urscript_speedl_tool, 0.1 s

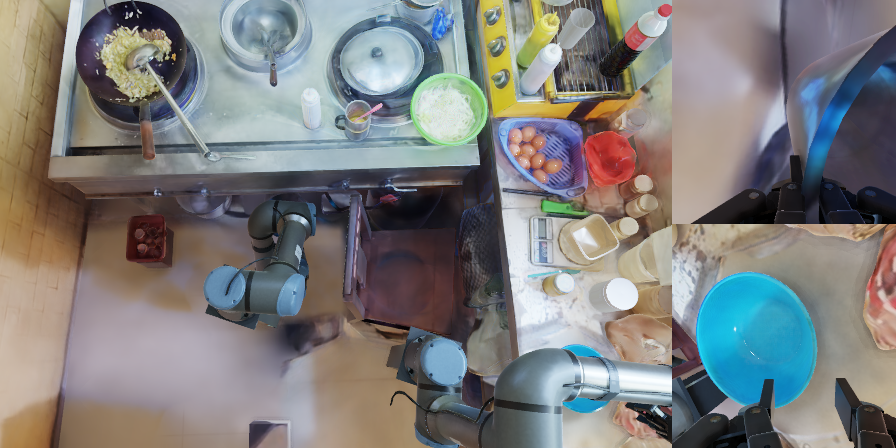R 750 1314 -136, -25 93 25, 66 36 -66, 44. L -201 2130 530, -20 69 69, -17 -72 67, 5. Camera 2303, 0 97 26, 100 0 0

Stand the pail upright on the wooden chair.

speedl(in_tool([0.000, 0.000, 0.000, 0.00, 0.00, 0.00]), a=5) # right
rq_move(128) # right
speedl(in_tool([0.159, 0.158, 0.090, -0.52, 0.25, 0.22]), a=5) # left
rq_move(255) # left
